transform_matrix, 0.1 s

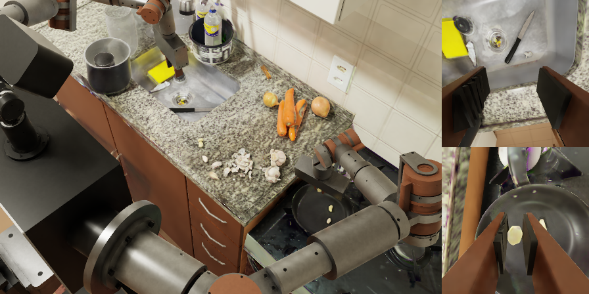R 558 -275 168, 34 6 -94, 17 -99 0, 13. L 541 342 235, 6 -1 -100, -22 -98 0, 46. Camera -138 -552 1285, 42 42 -80, 71 -71 0
right matrix: 0.926 0.170 0.336 0.558 0.160 -0.985 0.057 -0.275 0.341 0.001 -0.940 0.168; gripper: 0.013
left matrix: 0.975 -0.217 0.055 0.541 -0.217 -0.976 -0.012 0.342 0.057 0.000 -0.998 0.235; gripper: 0.046

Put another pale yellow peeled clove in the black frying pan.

right matrix: 0.926 0.168 0.337 0.559 0.159 -0.986 0.055 -0.278 0.342 0.003 -0.940 0.167; gripper: 0.008
